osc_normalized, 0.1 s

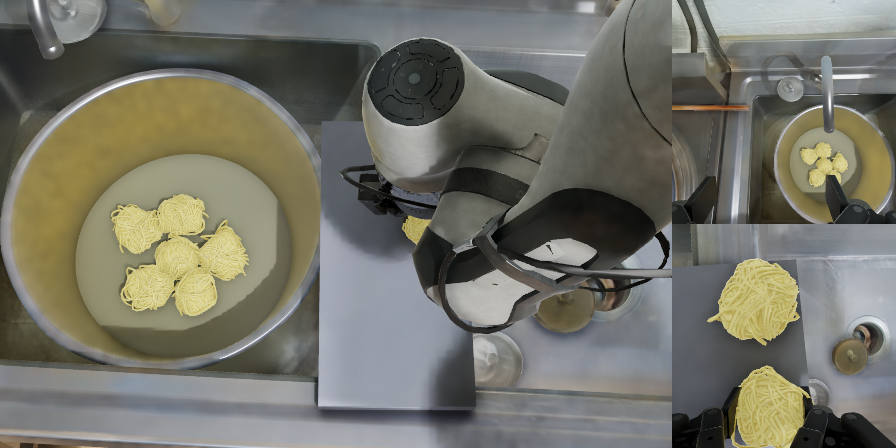R 355 -107 30, 14 -13 -98, -8 -99 12, 53. L 350 355 385, 46 0 -89, -3 -100 -2, 90. Camera -39 -14 950, 38 1 -92, 3 -100 0

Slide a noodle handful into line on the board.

[0.002, 0.002, 0.002, 0.000, 0.000, 0.000, 0.69, 0.000, 0.000, 0.000, 0.000, 0.000, 0.000, -1.00]
